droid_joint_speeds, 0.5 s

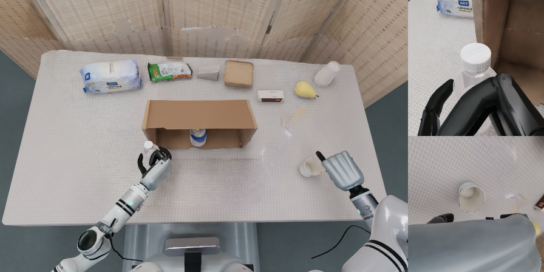R joints 35 -70 -52 -75 -69 109 -20, 339 -447 170, 30 -2 -95, 82 51 25, 76, tips -3 89 131, -12 150 143, -18 80 87, -32 84 75, -49 86 65. L joints 15 -109 -45 -118 47 2 198, 366 149 172, 68 37 -64, 41 -91 -9, 56, tips 21 87 127, 42 134 145, 31 82 79, 47 86 69, 60 82 57. Camera 148 4 969, 33 -4 -94, 2 -100 4

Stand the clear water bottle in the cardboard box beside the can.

[0.00, 0.00, 0.00, 0.00, 0.00, 0.00, 0.00, 0.18, 0.000, 0.000, 0.000, 0.000, 0.000, 0.000, 0.000, 0.000, 0.000, 0.000, 0.000, 0.000, 0.000, 0.000, 0.000, -0.01, -0.17, 0.00, 0.10, 0.05, -0.04, 0.05, 0.69, 0.000, 0.000, 0.000, 0.000, 0.000, 0.000, 0.000, 0.000, 0.000, 0.000, 0.000, 0.000, 0.000, 0.000, 0.000]
